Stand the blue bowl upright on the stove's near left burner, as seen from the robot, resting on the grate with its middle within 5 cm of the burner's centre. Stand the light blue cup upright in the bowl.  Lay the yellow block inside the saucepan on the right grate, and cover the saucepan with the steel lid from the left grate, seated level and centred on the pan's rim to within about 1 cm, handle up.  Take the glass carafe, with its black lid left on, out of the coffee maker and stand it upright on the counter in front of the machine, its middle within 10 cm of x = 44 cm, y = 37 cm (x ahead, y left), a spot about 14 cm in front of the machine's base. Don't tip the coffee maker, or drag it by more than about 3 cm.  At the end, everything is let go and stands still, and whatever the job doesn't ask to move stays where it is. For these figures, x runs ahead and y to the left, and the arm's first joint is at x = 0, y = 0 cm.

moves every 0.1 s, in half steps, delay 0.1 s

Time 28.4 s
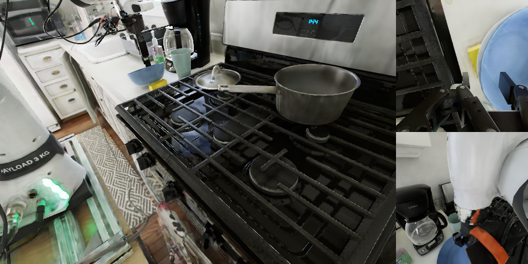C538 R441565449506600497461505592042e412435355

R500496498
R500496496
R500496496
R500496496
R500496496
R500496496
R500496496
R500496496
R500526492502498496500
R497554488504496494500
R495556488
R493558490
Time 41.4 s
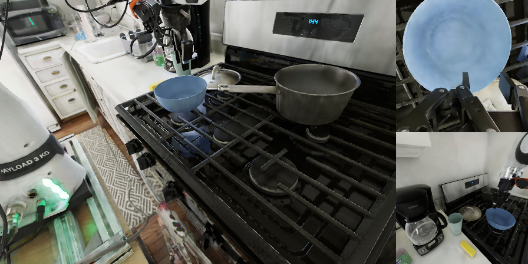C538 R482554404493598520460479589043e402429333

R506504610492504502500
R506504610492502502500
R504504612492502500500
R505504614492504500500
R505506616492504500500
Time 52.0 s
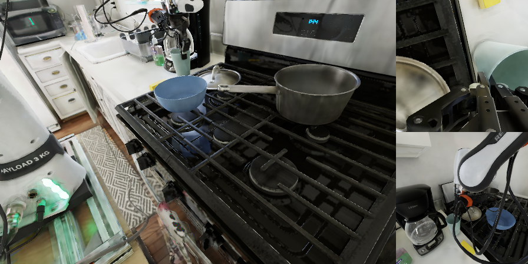C538 R478567461495599513461486591004e429443363

R498500496
R498500496
R498500494
R498500496
R491458478
R484416463
R484418465
R486428471
R489452479
R489474487
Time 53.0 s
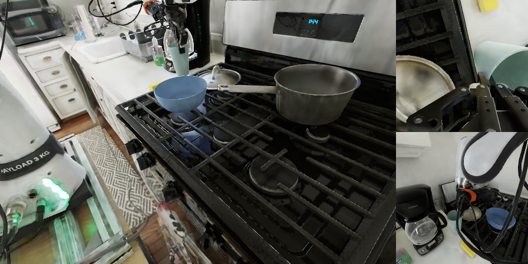C538 R477559458496599514461486591004e425440359

R493484490
R496486494
R498484498
R498484500
R498488504
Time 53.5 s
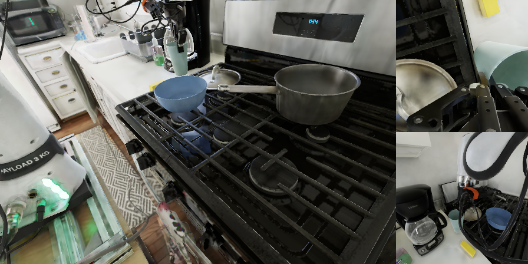C538 R476558456495599513462486591004e424438358

R498492506
R500498506
R502502506
R502502504
R502504504
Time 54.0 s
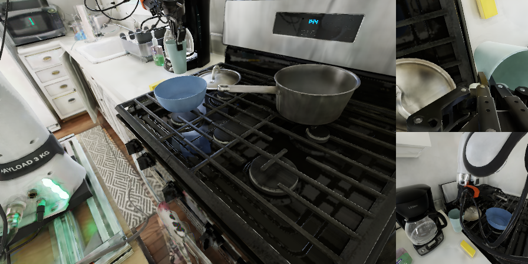C538 R476556456494599513461486591004e423438357

R502504504
R502504504
R502504504
R502504504
R502504504
R500504502
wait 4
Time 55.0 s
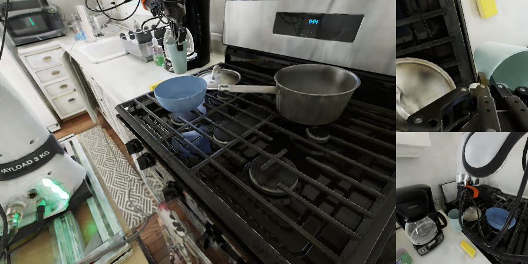C538 R476557457494599513461486591004e423438357

hold
R501474478
R503450454
R504434430
R503426412
R498430398
R494438390
R493446384
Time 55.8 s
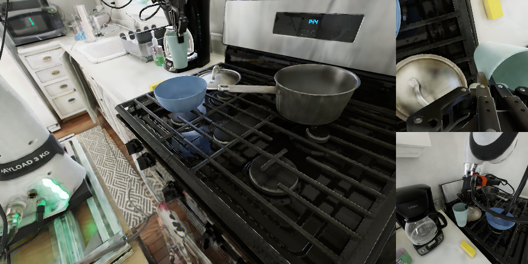C538 R479547448493599513461485591004e418435350

R493452382
R493456382
R493460382
R495464382
R495468382
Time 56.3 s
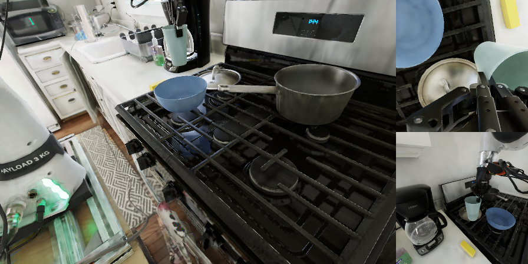C538 R480538430493599513461486591004e408431340

R495474382
R495478382
R495484384
R495490384
R495500384
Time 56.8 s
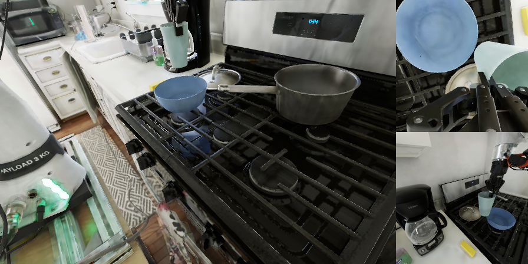C538 R482534412493599512460486591004e399429332

R495508386
R496524390
R496536396
R497558414
R498570432500502494497
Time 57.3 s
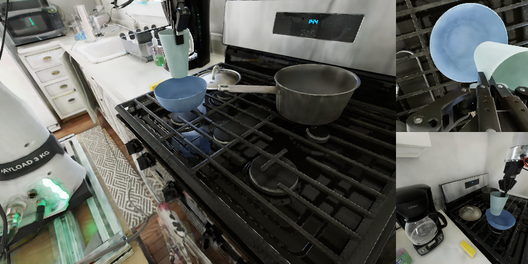C538 R483536394492599513461485591004e393429326

R501560456500502492497
R500560472500500492497
R503556484502500492497
R507556488502500492497
R508554492502500494497
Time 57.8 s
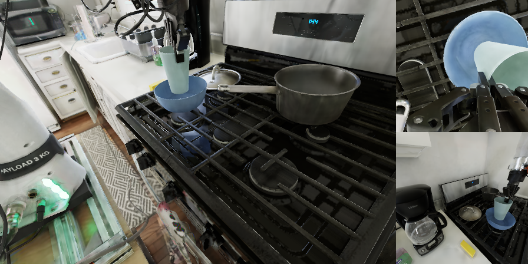C538 R482546388492599512461486591004e394429326

R506544494502500494497
R506536496502502494497
R504532496502502494497
R504530496502502494497
R502530498504502494497
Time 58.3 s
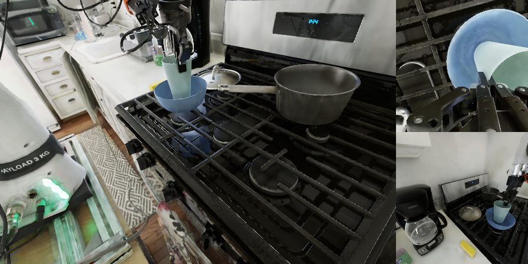C538 R483552387493599512461486591004e397429328

R502530498504500494497
R502528498
R500522498
R500516500
R500512500
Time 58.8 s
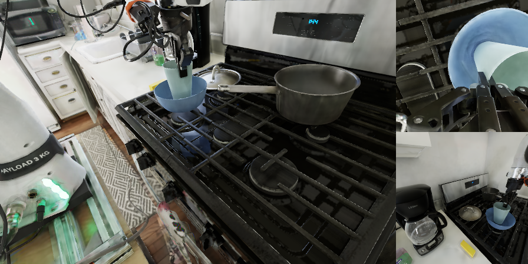C538 R483556387493599512461486591004e399429329

R500508500
R500508500
R500508500
R500508500
R498504498
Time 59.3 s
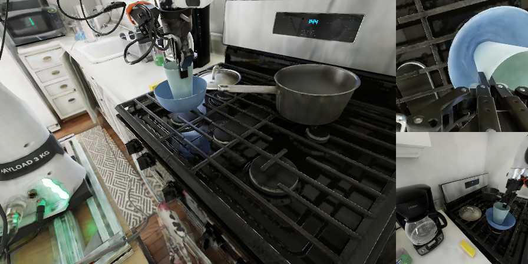C538 R483556387494599512461486591004e399429329

hold
R498502498
hold
hold
hold
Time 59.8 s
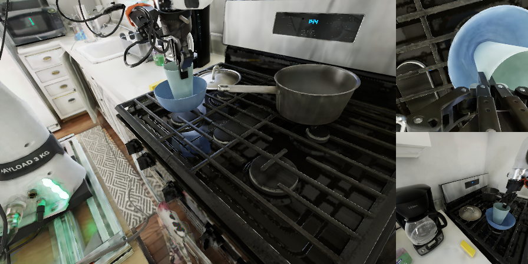C538 R484557387495599513461486591004e399429328

hold
hold
R498500498498500502539
R498500498498500502539
R498500498498500502537
R502498500500500500527
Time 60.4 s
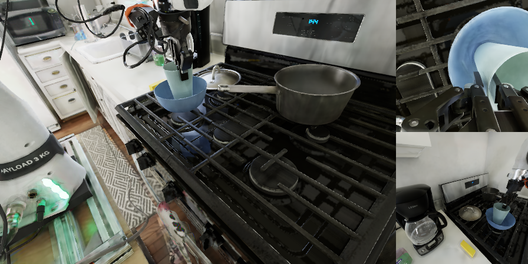C538 R483557387495599513461486591020e399429328

R502496502500500500518
R502496502500500500509
R502496502
R502496502
R502496502
R502496502
R502496502
R502496502
hold
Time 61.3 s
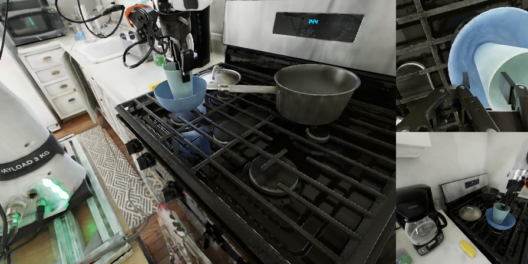C538 R483557387495599513461486591043e398429328

R498454502
R494412504498498500500
R480404527496494500500
R466412544496492498500
R454442563494492496500
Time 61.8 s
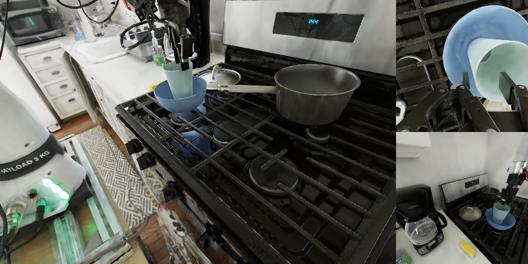C538 R483547389495599514458485590043e395429326

R446468571492492498500
R446488575490492499500
R450498575490492499500
R454508575490492499500
R456516577490492499500
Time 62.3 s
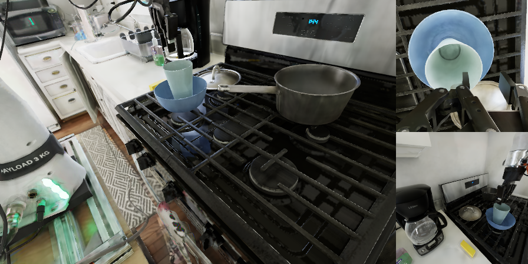C538 R473540404497599512451488586043e390430325

R460526578490492501500
R463534582490492501500
R467542584492492498500
R471548588494492496500
R473554588494492496500
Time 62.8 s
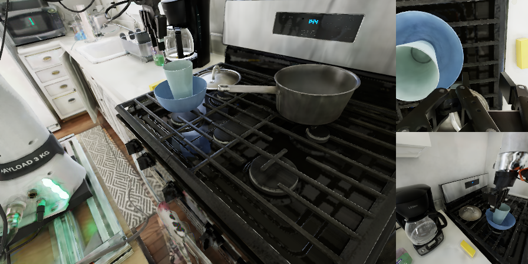C538 R463543418496600508445491583043e394429330

R473558586494492496500
R473564586494492496500
R473568586496492496500
R473572584496492498500
R475576582496492498500
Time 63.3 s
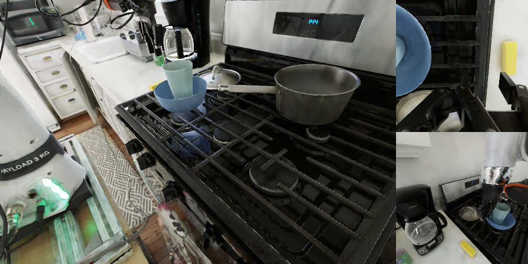C538 R456552432498600504438496579043e402430339

R477580579496492498500
R477584579496492498500
R476588575498492498500
R476588571498492498500
R483570555
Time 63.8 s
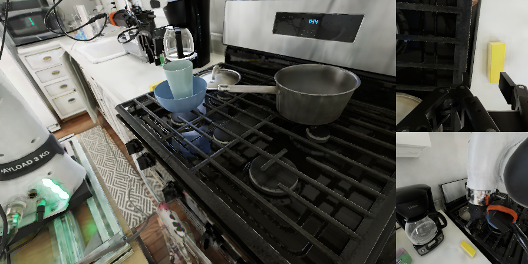C538 R451564443499600501433499574043e412433351

R487564547
R490554541500498500500
R492550537
R494546532
R494542528
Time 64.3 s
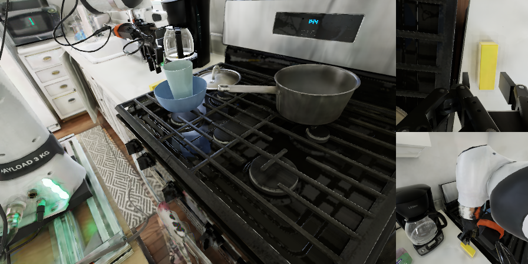C538 R448574449499600500430500571043e419438359

R497538522
R499534518
R499532516
R499532516
R499532516
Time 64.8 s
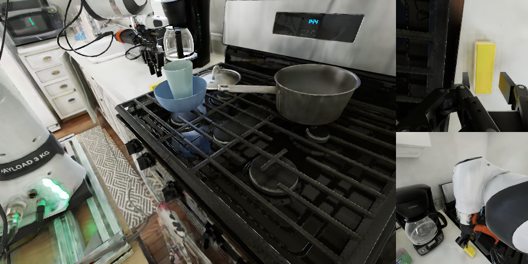C538 R447578451499600499430500571043e421440362

R499528514
R499522512
R501518512
R501514510
R501512510
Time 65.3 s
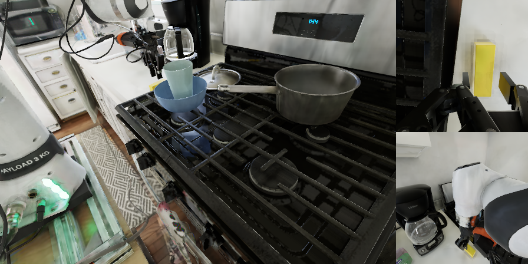C538 R447580452499600499430500571043e422441364

R501512510
R498512508
R498510506
R500506502
hold
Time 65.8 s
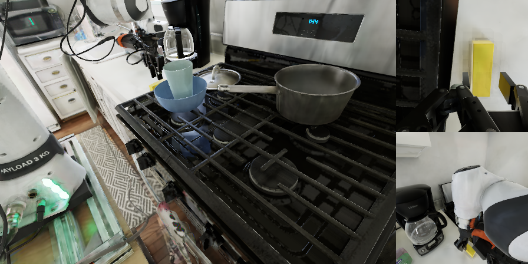C538 R447582453500600500431500572043e423442365

hold
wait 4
R498528498500498498500
R496554500
R494556500
R492554498
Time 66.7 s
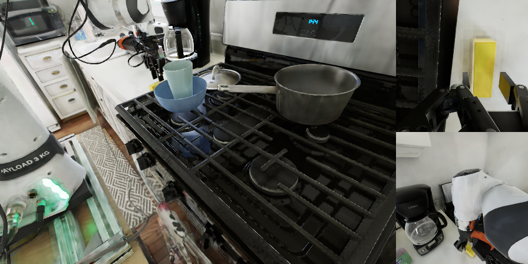C538 R447585453501600500430500571043e424443367

R496542498
R500524500
R500512502
R500504504
hold
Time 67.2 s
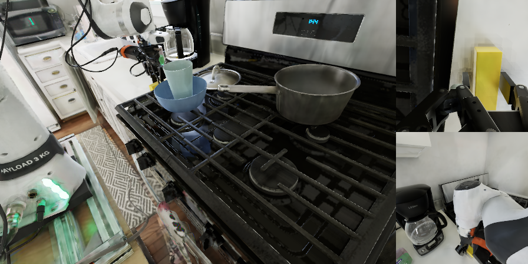C538 R447591453500600500430500571043e426446370

R500502504500500500460
R500502502500500500460
R500502500500500500460
R500502500500500500471
R500502500500500500473
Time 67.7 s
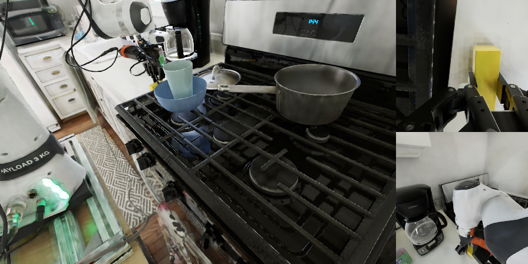C538 R447591453500600500430500571028e426446370

R500502500500500500473
R500502500500500500473
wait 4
R500458500
R500412500
R500414498
R495424490
R493448480
R493470476494496504490
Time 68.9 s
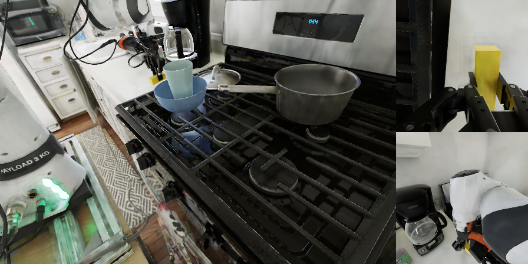C538 R448583456502600502431500572028e423443367

R493482474494496504490
R493484474494496504490
R495482480
R495484484
R495488490
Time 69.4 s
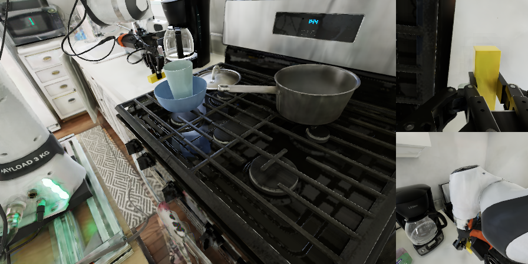C538 R447581454500600500430500571028e423442366

R498494494
hold
hold
R500504502
R502504504
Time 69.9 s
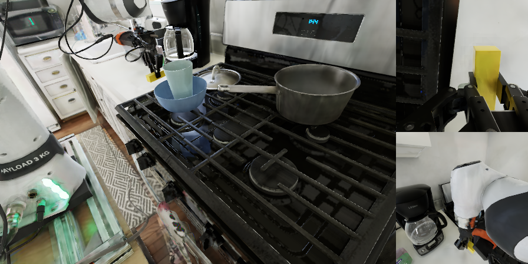C538 R447580453501600500430501571028e422441364

R502504504
R502504504
R500504504
R500504504
R500504504
R500504504
R526490497
R551476487500496502490
R575466478
R590456471500494500490
R592452467500492498490
R586452463498492498490
R580452461498492498490
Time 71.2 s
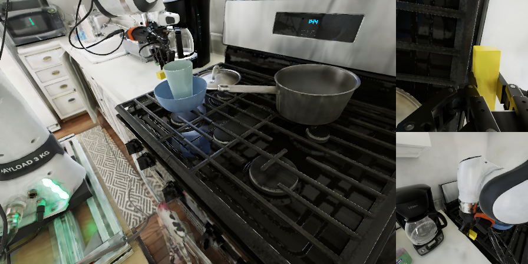C538 R461576448500600501428499569028e424440361

R580454461498492500490
R580454459498492500490
R582456459498492500490
R582458457498492500490
R580458457498492500490
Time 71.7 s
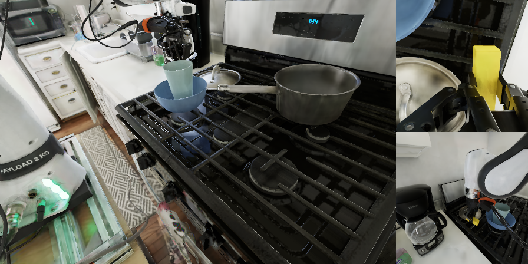C538 R476569441500600500425500566028e425438356

R580460455498492500490
R580460455500492500490
R580460455500492500490
R579462453498492500490
R577462451498492500490
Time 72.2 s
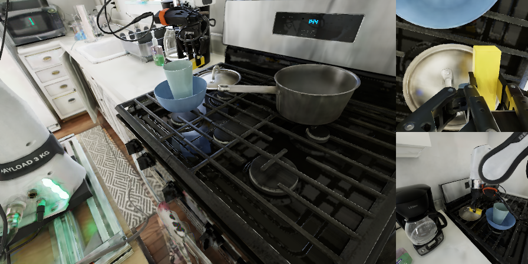C538 R492564432500600501422500562028e427438353

R577462453498492500490
R577464451498494502490
R577464451500494502490
R579466451500492502490
R579468451500492502490
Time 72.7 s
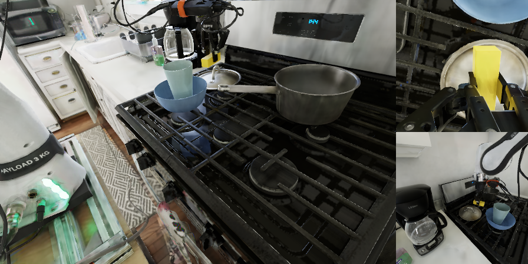C538 R507559422501600500419500559028e429438350

R579472451498492502490
R579474453498492502490
R582478455498492502490
R584480455500492502490
R583484453500492502490
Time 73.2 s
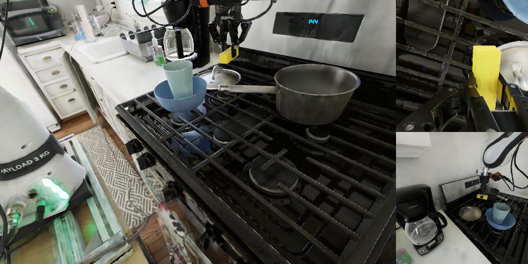C538 R521554411501600500417501555028e432438347

R585484453500494502490
R585484451500494502490
R583484451500492502490
R583486451500492502490
R583486449498492502490
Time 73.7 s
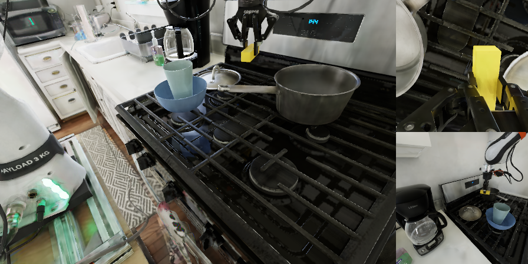C538 R535550400501600500414501551028e437440345

R585488449498492502490
R585488449500492502490
R585490447500492502490
R585492445500494502490
R585494443500494502490
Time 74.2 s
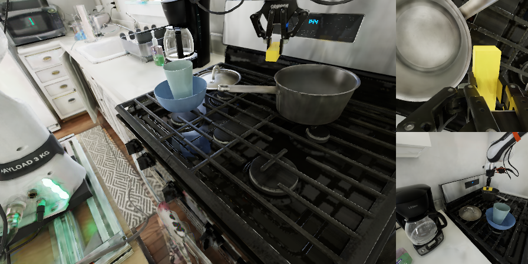C538 R549548388501600500412501547028e443443344

R581496447500494502490
R564498464500494502490
R556502471
R549504477
R545502477
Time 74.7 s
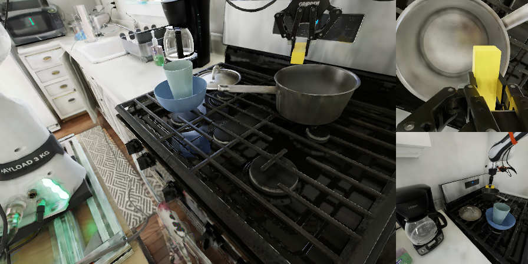C538 R560547378501600501411501545028e449447342

R541502480
R535502482
R529504486
R525506491
R523506491
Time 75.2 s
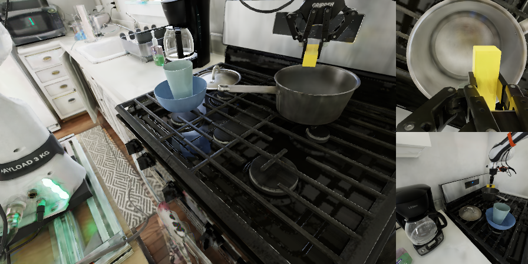C538 R565548374501600501410500544028e452450341

R523506491
R523508489
R522506491
R518504495
R514500499
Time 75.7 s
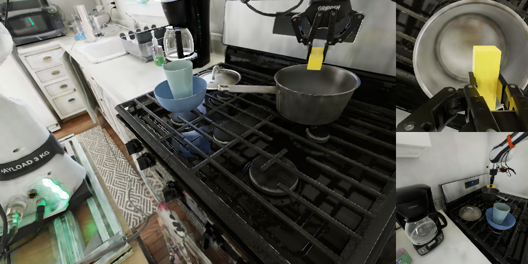C538 R567549372501600501410500544028e454451341

R512498501
R510498501
R510500501
R508502502
R504502502
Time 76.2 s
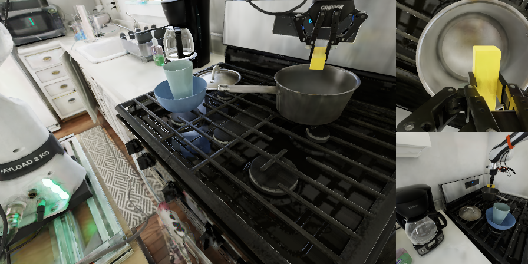C538 R568549372500600501410500544028e455452341

hold
hold
hold
hold
hold
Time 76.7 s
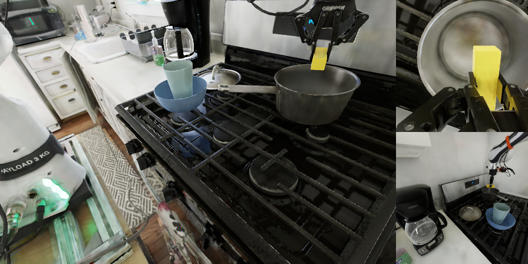C538 R569550372500600501410500544028e456453341

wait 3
R498528496
R496558496
R496586496
R498606498
R502610500
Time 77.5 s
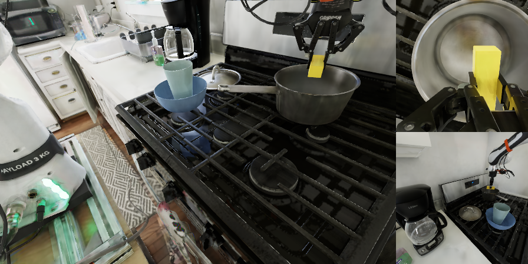C538 R568556371498600500410498544028e457455342

R504602502
R504578502
R506562502
R504548502
R504542502
